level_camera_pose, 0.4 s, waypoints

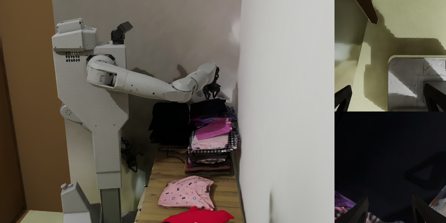R 286 697 2171, 0 97 25, 85 -13 51, 54. L -229 1234 2196, 37 93 5, 13 0 -99, 89. Base. Head -16 47. Camera 1026, 0 34 94, 100 0 0
R572674793500597525585487551054 L443809799537593505513500401089 B500500500 E500500

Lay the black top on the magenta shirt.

R570682805499597525584487552056 B500500502 E500501
